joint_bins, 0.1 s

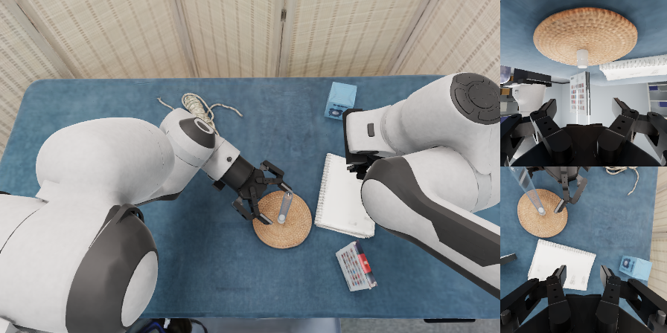R joints -92 22 96 -136 -24 146 -122, 544 -191 232, 23 17 -96, 96 10 25, 52. L joints -10 38 0 -110 -62 98 -75, 456 -46 99, -47 -80 -37, 86 -50 0, 82. Camera 226 0 867, 40 4 -92, 7 -100 -1

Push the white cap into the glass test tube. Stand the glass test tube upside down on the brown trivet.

128 128 128 128 128 128 128 155 128 128 128 128 128 128 128 254
